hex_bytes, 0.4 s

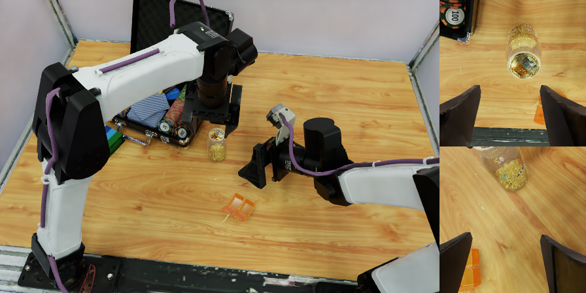R 84 654 382, -75 44 49, 64 30 71, 77. L -19 589 436, -2 97 25, 99 5 -11, 69. Camera 719, 0 84 55, 100 0 0

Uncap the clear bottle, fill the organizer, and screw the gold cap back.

7E38738A893494B65C1BD8097F78008037F97F8373
